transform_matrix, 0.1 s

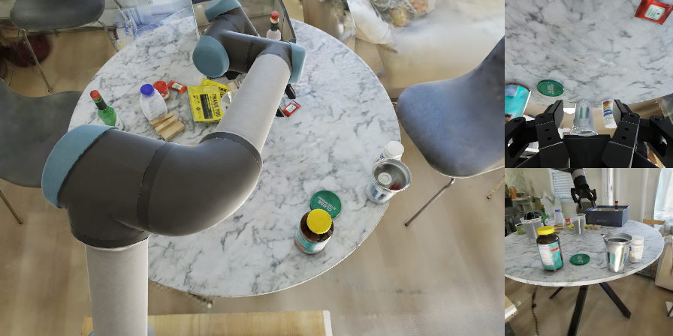R 641 -204 190, -30 -53 -79, 86 -50 1, 58. Camera 60 -114 943, 46 0 -89, -1 -100 0
matrix: 0.403 0.863 -0.304 0.641 0.680 -0.504 -0.532 -0.204 -0.613 0.008 -0.790 0.190; gripper: 0.058

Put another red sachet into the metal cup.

matrix: 0.422 0.872 -0.248 0.680 0.750 -0.490 -0.445 -0.145 -0.510 0.002 -0.860 0.181
